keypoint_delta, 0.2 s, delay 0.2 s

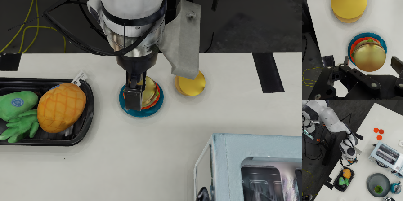R -22 514 292, 0 100 1, -10 1 -99, 88. Camera 564, 1 89 46, 100 -1 0

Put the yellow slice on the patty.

R549501514499501496500501505
